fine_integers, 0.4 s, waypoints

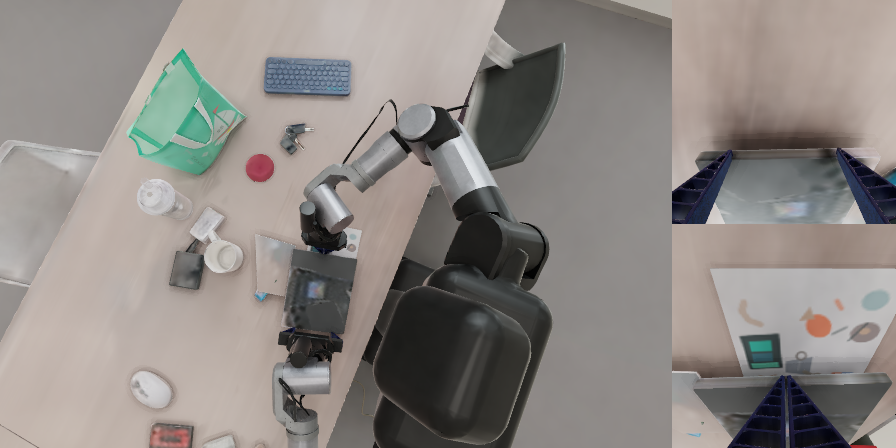R 293 -119 38, -5 25 -97, -98 -21 -1, 5. L 234 105 41, 4 -15 -99, 96 27 0, 103. Camera 235 -64 1186, 5 -12 -99, -92 -38 0
29300,-11878,3828,-23024,18608,2935,473,23376,10483,4065,18250,23983,-1481,10306

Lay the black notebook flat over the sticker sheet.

28589,-18780,4065,-22465,18646,3484,476,24222,247,4645,18484,23289,-1817,10336
